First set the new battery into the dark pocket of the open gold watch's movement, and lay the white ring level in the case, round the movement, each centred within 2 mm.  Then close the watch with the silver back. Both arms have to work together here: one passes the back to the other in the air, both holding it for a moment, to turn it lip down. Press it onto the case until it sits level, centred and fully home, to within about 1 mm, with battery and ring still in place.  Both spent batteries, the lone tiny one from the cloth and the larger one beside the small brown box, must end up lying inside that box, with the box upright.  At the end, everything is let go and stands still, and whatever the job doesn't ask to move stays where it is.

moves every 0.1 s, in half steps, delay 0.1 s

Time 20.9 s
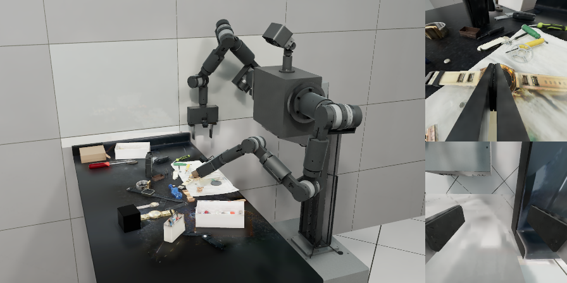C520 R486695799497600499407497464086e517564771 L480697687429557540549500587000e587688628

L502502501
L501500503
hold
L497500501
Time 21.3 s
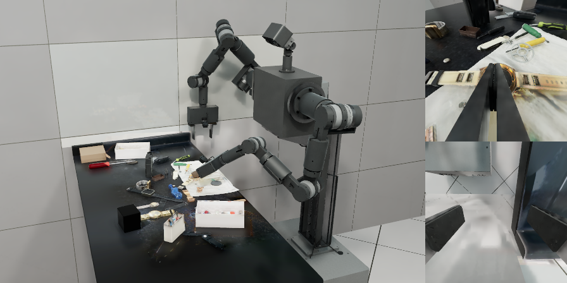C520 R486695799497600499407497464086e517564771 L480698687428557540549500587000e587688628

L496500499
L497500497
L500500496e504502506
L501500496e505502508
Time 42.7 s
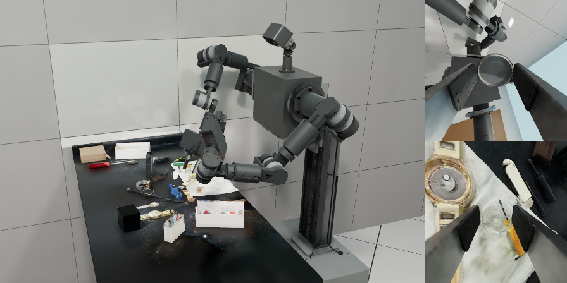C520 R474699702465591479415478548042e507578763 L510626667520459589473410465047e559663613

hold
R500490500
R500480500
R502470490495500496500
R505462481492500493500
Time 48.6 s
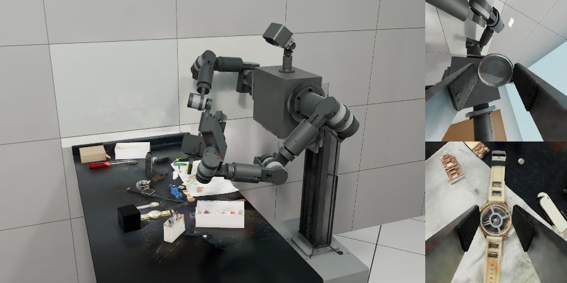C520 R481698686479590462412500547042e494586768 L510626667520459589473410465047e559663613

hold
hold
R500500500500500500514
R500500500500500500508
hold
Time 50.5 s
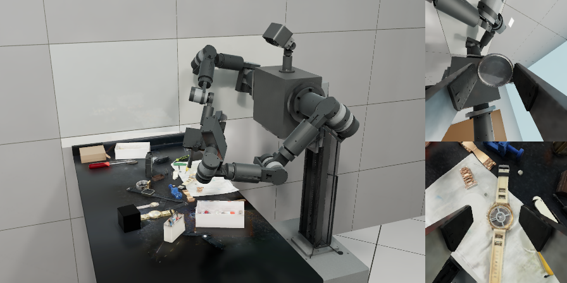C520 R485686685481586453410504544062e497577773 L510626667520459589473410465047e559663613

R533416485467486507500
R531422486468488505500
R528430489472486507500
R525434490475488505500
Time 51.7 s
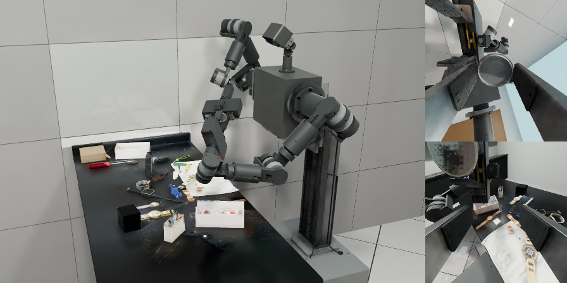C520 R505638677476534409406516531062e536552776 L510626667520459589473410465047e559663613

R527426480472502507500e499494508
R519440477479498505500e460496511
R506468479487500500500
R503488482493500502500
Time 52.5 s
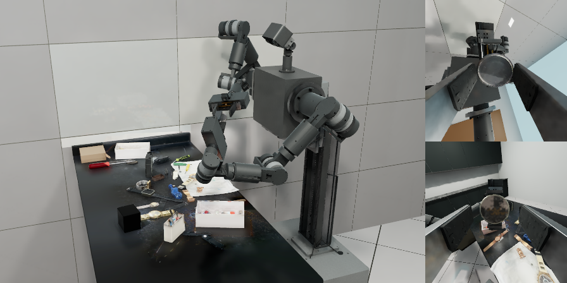C520 R510625671474517405406517528062e532552776 L510626667520459589473410465047e559663613

R499500497e471502509
R499500497e462504509
hold
hold
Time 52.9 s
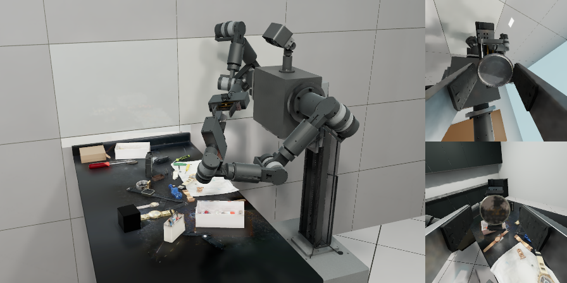C520 R510626670475517405406517528062e529553776 L510626667520459589473410465047e559663613

hold
hold
hold
R500500496
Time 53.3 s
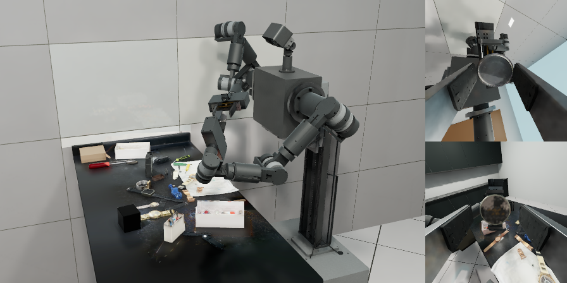C520 R510626670475517405406517528062e528553776 L510626667520459589473410465047e559663613

R498500493
R498500493
R500500494e467506507
R500500494e460508509
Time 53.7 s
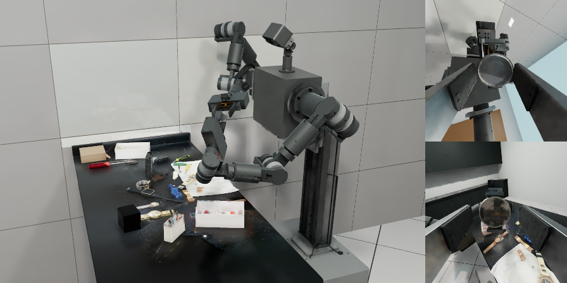C520 R510625669475517405405516528062e527554776 L510626667520459589473410465047e559663613

R498500495
R500500496
R498500495
R500498496e474506507
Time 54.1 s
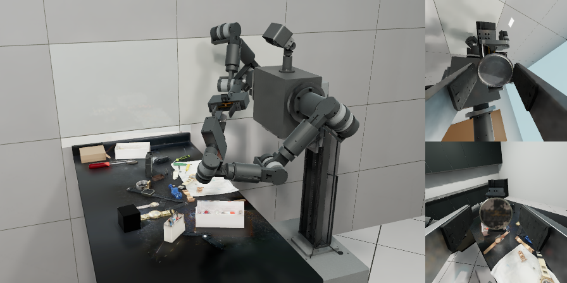C520 R509625668474517405406517528062e522555777 L510626667520459589473410465047e559663613

R499500497e469508508
R497502497
R500502496
R500502496
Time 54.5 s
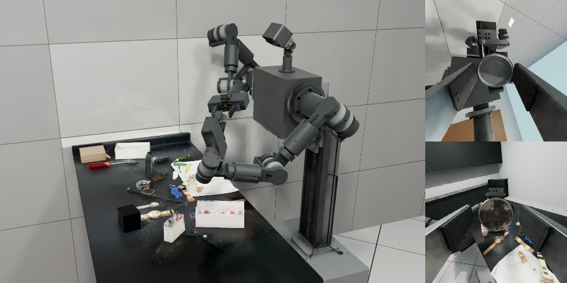C520 R509625667474517405406517528062e519556777 L510626667520459589473410465047e559663613

R500502496e477508504
R500502496e473510505
R497502497
R499502497
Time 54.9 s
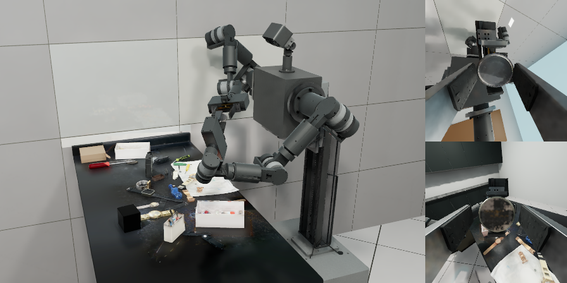C520 R509626666475517405405517528062e516558777 L510626667520459589473410465047e559663613

hold
Re490502505
Re490502505
hold
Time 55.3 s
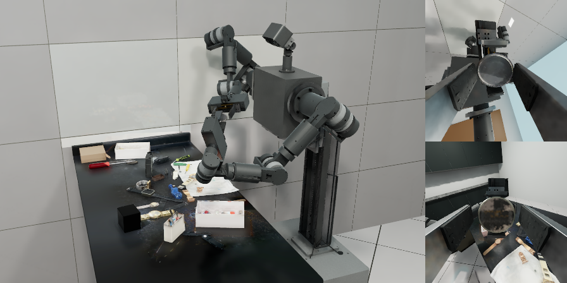C520 R509626666475517405405517528062e515558777 L510626667520459589473410465047e559663613

hold
hold
R500500500502500501480
R500498500500500500480
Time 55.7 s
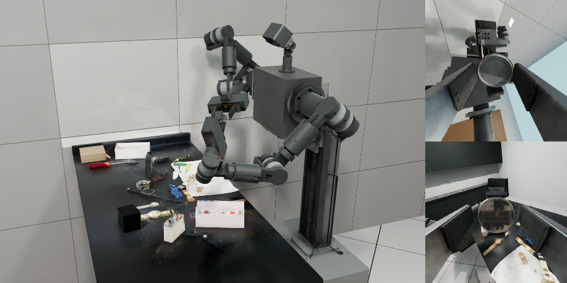C520 R509626666475517405406517528049e515558777 L510626667520459589473410465047e559663613

R500500500500500500492
R500500500500500500495
R500500500500500500495
R500500500500500500495
R500500500500500500505
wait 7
L500500500500500500515
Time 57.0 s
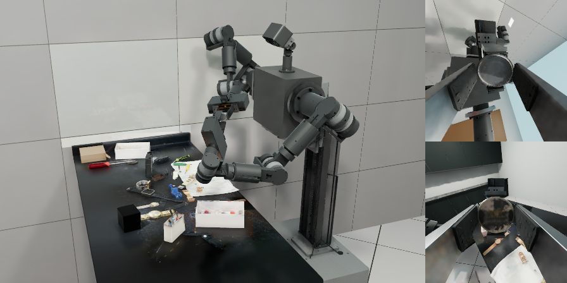C520 R509626666475517405406517528047e515558777 L510626667520459589473410465047e559663613

L500500500500500500515
L500500500500500500506
hold
hold
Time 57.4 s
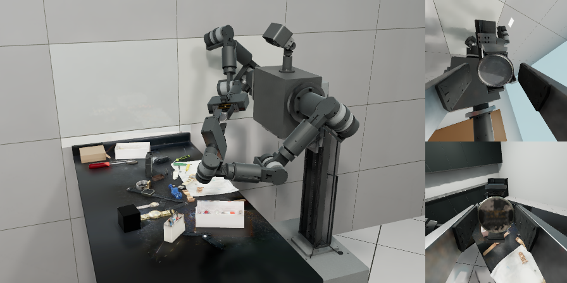C520 R509626666475517405406517528047e515558778 L510626667520459589473410465062e559662613

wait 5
R502498507 L497500490
R503494514 L496500482
R496510516507500498500 L493504472496498505500
R489526513516500497500 L490508464492498510500
R479548516526500493500e483496523 L490520469478498520500
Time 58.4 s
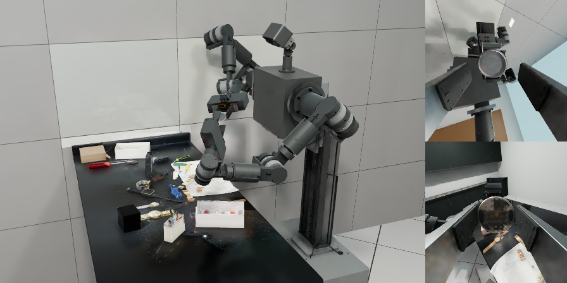C520 R508629669475523406406516529047e514557780 L508628662520462590476409467062e557657609

R472564519531502490500e479500522 L492530476467496531500
R468574522535502492500 L491534479463496535500
R468578522537500492500 L491534479463496535500
R468576522538502491500 L491534479464494534500
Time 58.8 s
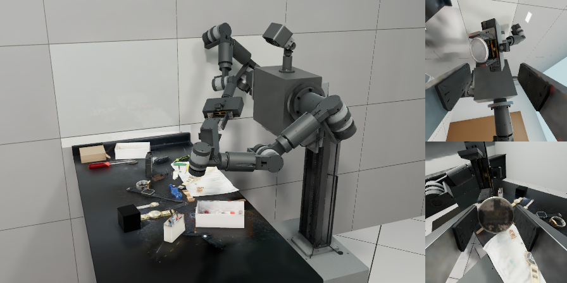C520 R502643673477547415407514533047e512557783 L506635657523492597501400491062e552645602

R468578522538502491500 L489536479464494534500
R468578522538500491500 L487536478463496535500
R470580523538500491500 L486534480461496535500
R470578523538502491500 L484534479464494534500
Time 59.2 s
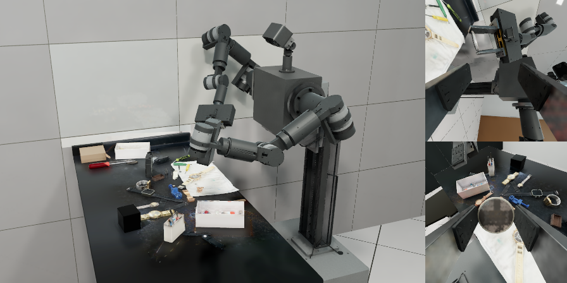C520 R495660678480570432408510538047e511559779 L504642653517524596526405519062e553640598

R470578523538502491500 L484534479464494534500
R472578524538500491500 L480536480464494534500
R473576522538500491500 L476538478463494535500
R473574522535502492500 L473540479463496535460
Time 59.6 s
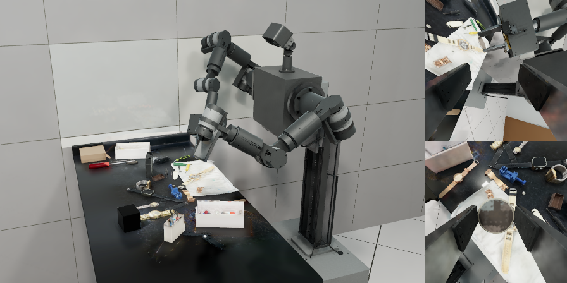C520 R488676683484588455409505541047e511567770 L499650648503551586548424544062e555641595

R475574523535500492500 L472538479464496534460
R480562518531500492500 L467536479464494534476
R486552516524500494500 L467536479463494535490
R490540509515500495500e478546483 L467536479463496535495
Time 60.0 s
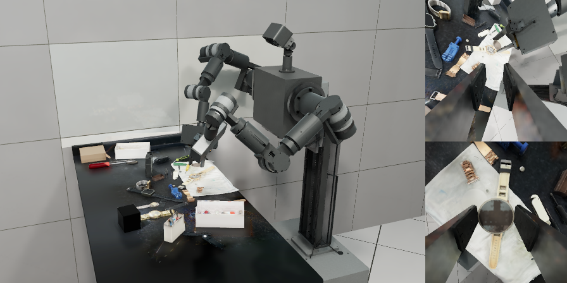C520 R483689686489596475409500542047e510578761 L493658644484571569562453563019e557645593

R496532505510500497500e477536492 L467536479466496534500
R499520502 L468534482467494532500
R499512502 L470532483467494531500
R500508500 L478524485476496523500
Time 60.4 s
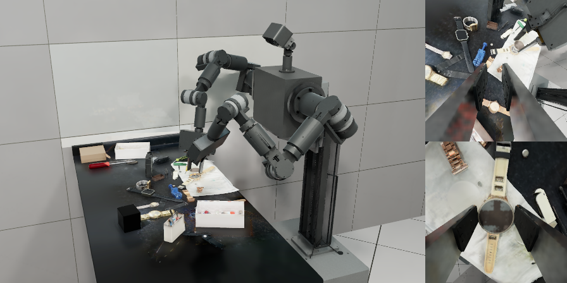C520 R482694687490597479409500542047e507584759 L486665640463579548567487573017e561650592

R500506500 L485518490483498517500
R502504501 L491510495490498511500
R500504500e485504507 L495506496494500504500
R500504500e482506508 L499504497
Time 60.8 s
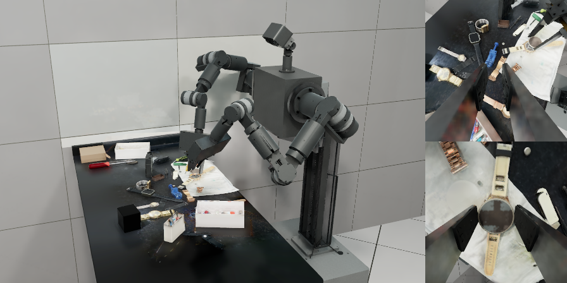C520 R482695687490597479409500542047e507584759 L483667638455580541567499574017e563653592

R499506502
R500504500
R500504500
R500504500
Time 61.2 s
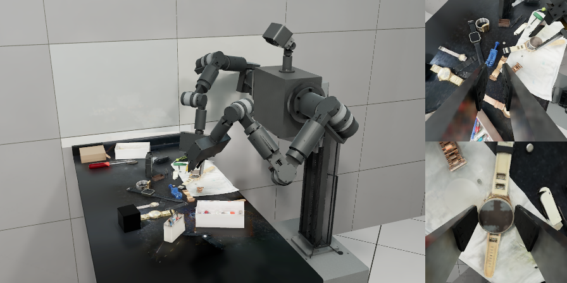C520 R482696687490597479409500542047e505586760 L483667638456580541567499574017e563653592

R500504500
R500504500e486506508
R500504500e484508509
hold
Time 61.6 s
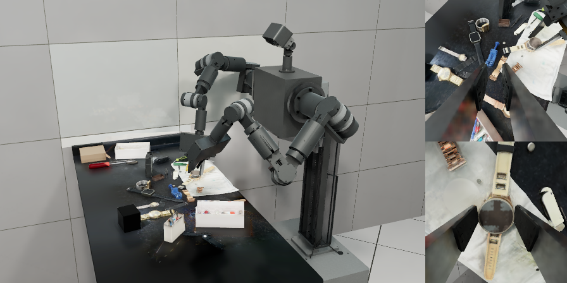C520 R482696687490597479409500542047e504586760 L483667638456580541567499574017e563653592

hold
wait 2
R500502500
R500504500
R500506500
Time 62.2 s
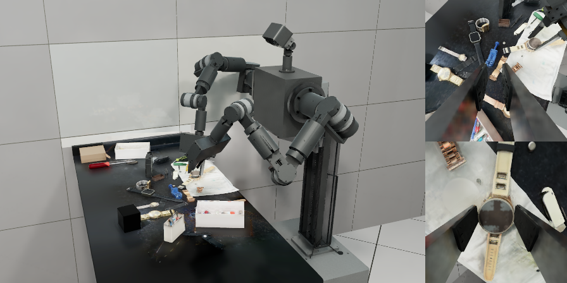C520 R482697687490597479409500542047e503587760 L483667638456580541567499574017e563653592

R498506499
R498504499
R499504502
R499504502e485508507
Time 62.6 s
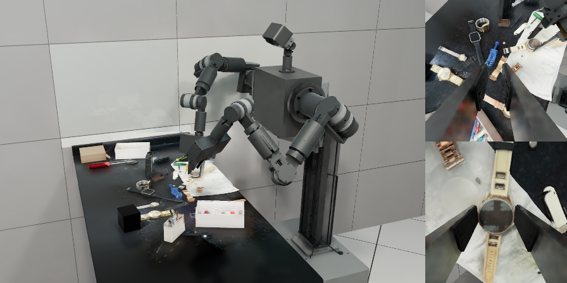C520 R482698687490597479409500542047e502588760 L483667638456580541567499574017e563653592

R498504499e485510507
R498504499
hold
hold
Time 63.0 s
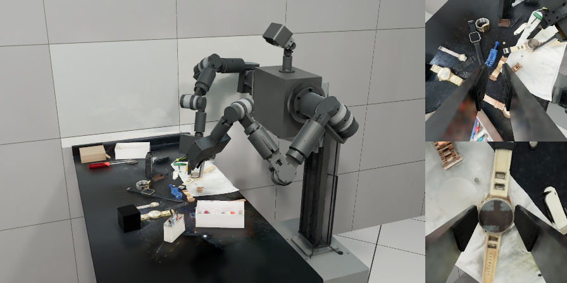C520 R482698687490597479409500542047e501589761 L483667638456580541567499574017e563653592

hold
R500500500500500500514
R500500500500500500509
hold
hold
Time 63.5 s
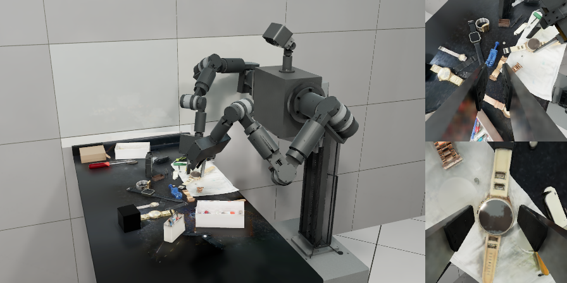C520 R482698687490597479409500542056e501589761 L483667638456580541567499574017e563653592

hold
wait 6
R500490500
R500478500
R500474500
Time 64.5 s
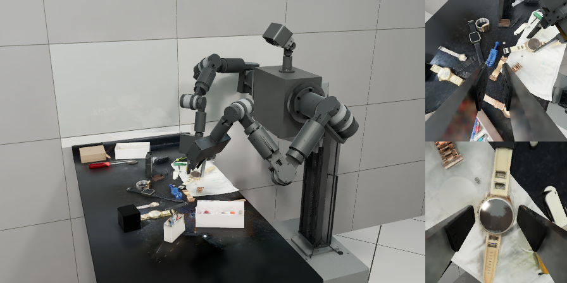C520 R482697687490597479409500542056e501588761 L483667638456580541567499574017e563653592

R500476500
R498484499
R500490500
R500496500500500500460
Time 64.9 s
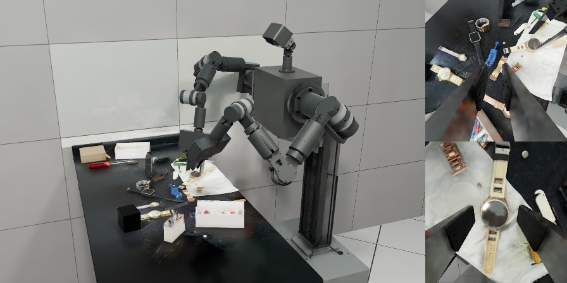C520 R481693687490597479409500542056e501586762 L483667638456580541567499574017e563653592

R500498500500500500460e492504505
R500500500500500500466e492504505
R500502500500500500479
hold
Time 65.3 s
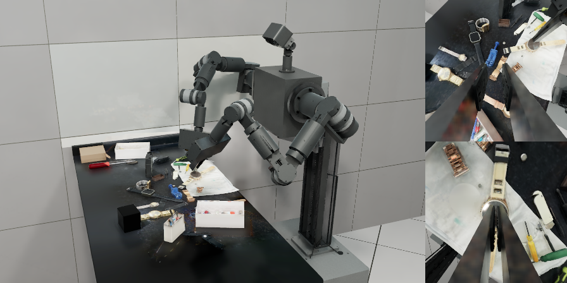C520 R481692687490597479409500542000e500586762 L483667638456580541567499574017e563653592

hold
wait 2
R499504497
R499510497
R499508497
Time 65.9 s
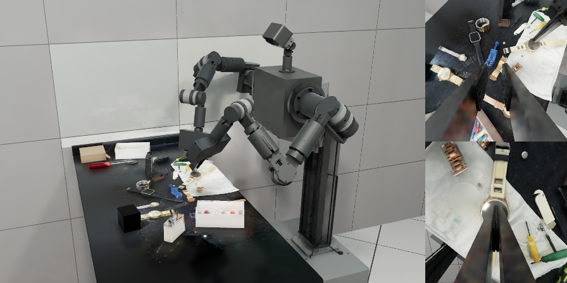C520 R482693687490597479409500542000e500587762 L483667638456580541567499574017e563653592

R499506497
R499508497
R499510497
R499508497
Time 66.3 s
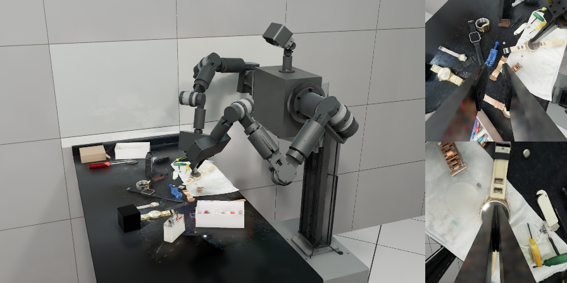C520 R481695686490597479409500542000e500589762 L483667638456580541567499574017e563653592

R499506497e489512502
R501506498e488514504
R501508498
R501506498
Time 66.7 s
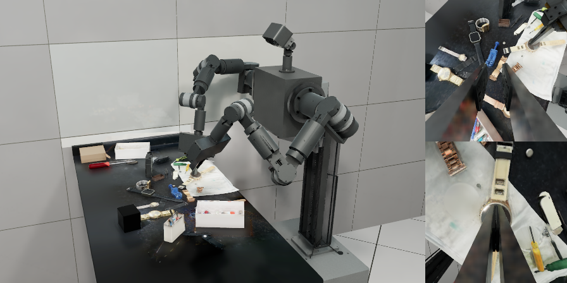C520 R481696686490597479409500542000e499591762 L483667638456580541567499574017e563653592

R501504498
R498504499
R498504499
R501504498
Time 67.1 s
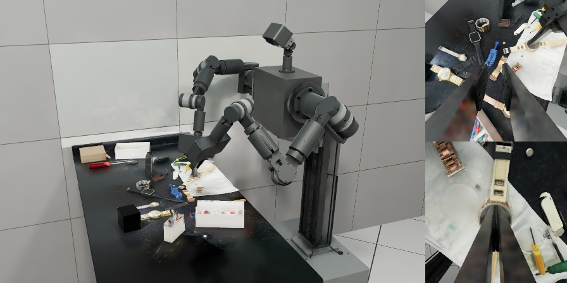C520 R481697685490597479409500542000e498591761 L483667638456580541567499574017e563653592

R501504498
hold
R499504502e489508507
R499506502e487510506
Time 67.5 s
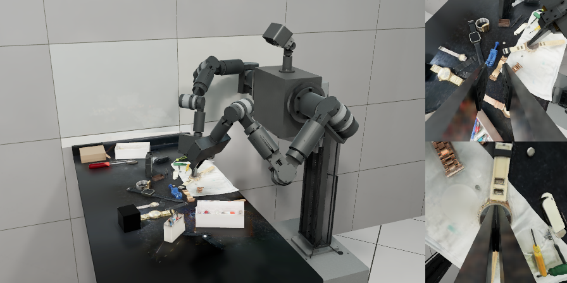C520 R481698685490597479409500542000e498592761 L483667638456580541567499574017e563653592

R501506503
R502504501
R500504500
R499504502
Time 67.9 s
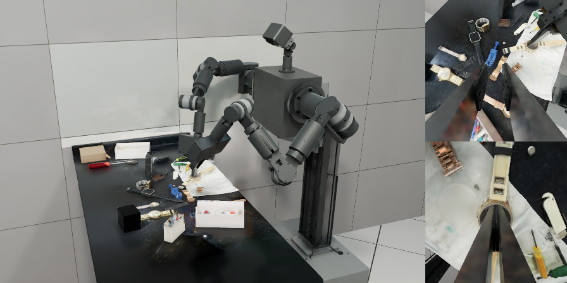C520 R481698685490597478409500542000e497593762 L483667638456580541567499574017e563653592

hold
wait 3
R500494500
R501486498
R499472502
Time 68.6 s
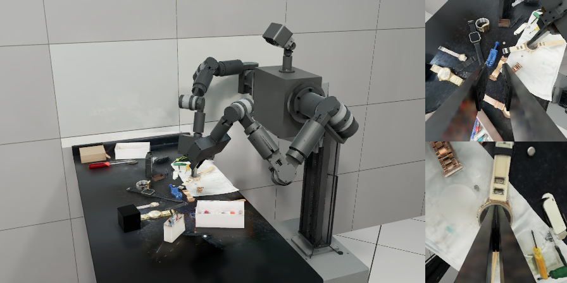C520 R481698685490597479409500542000e497592762 L483667638456580541567499574017e563653592

R500462506503498499500
R502450524510496497500
R505442538512496496500
R506442560517494494540
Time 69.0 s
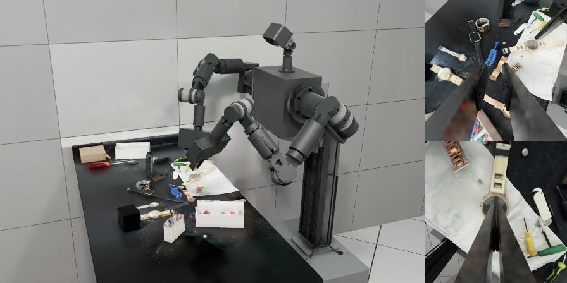C520 R481688690492598484408499540000e497587765 L483667638456580541567499574017e563653592

R509448580520490492540
R511448591522490491532
R509446597524490492510
R510448593524490492500
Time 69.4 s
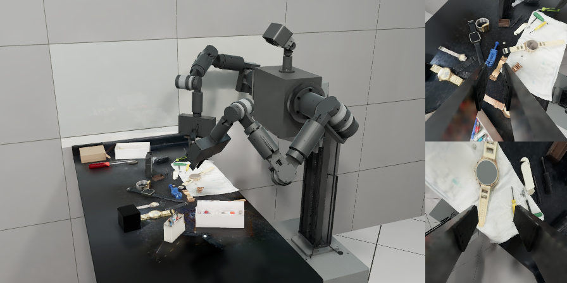C520 R484677709499600501405499533050e497579771 L483667638456580541567499574017e563653592

R510450587522490491500
R507462567517492494500
R505472549512496496500
R503482531508498496500
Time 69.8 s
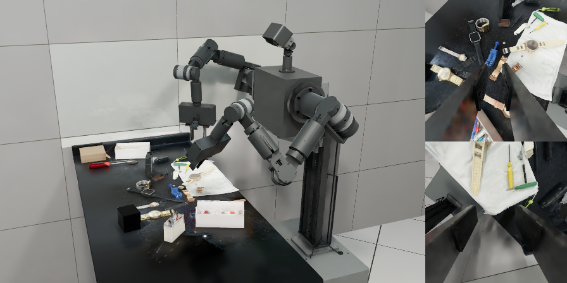C520 R485669724503599514404499527050e496574776 L483667638456580541567499574017e563653592

R501488520505498498500e492502510
R501496509
hold
hold
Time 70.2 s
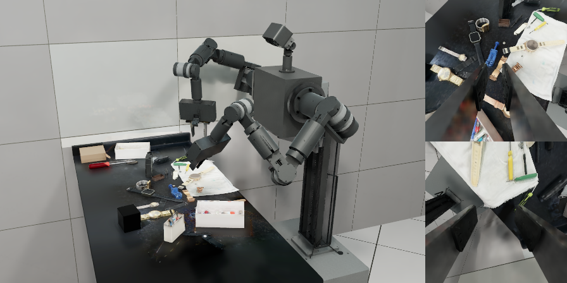C520 R486667726504599516403500526050e496574777 L483667638456580541567499574017e563653592

hold
L498506510
L497512518501502503500
L499526538505504504500
L499538555505506504500
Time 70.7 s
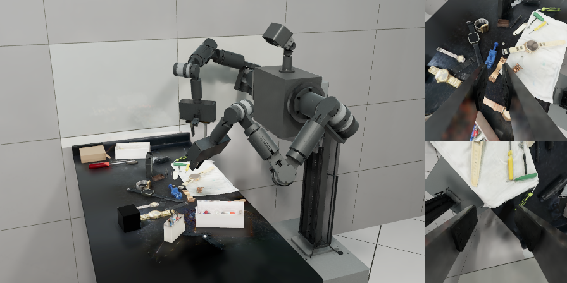C520 R486667726504599516403500526050e496574777 L483670642455578542568499574017e564657594

L500552575506508507500
L498560587508510507500
L498564591508510507500
L498562593510510508500
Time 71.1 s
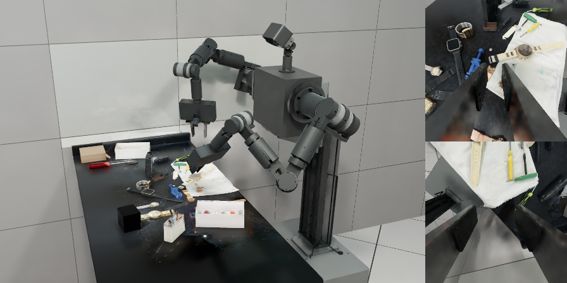C520 R486667726504599516403500526050e496574777 L482682659454574549573500569017e567666601

L500558581509508505500
L501554566507508505500
L501540543505506504500
L500530523
